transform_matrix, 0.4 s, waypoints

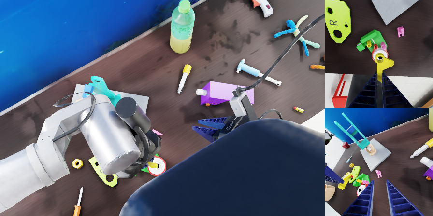R 248 -170 117, 73 52 -45, 29 -82 -49, 28. L 236 -14 112, -11 -14 -98, 23 -97 11, 11. Camera 136 6 878, 25 -15 -96, -52 -85 0
right matrix: 0.625 0.286 0.726 0.248 -0.231 -0.821 0.523 -0.170 0.745 -0.494 -0.447 0.117; gripper: 0.028
left matrix: 0.966 0.233 -0.108 0.236 0.217 -0.966 -0.143 -0.014 -0.138 0.114 -0.984 0.112; gripper: 0.011

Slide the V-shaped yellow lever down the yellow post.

right matrix: 0.798 -0.041 0.601 0.263 -0.370 -0.821 0.435 -0.196 0.476 -0.569 -0.671 0.110
left matrix: 0.992 -0.005 0.129 0.229 -0.002 -1.000 -0.021 0.008 0.129 0.021 -0.991 0.081; gripper: 0.000
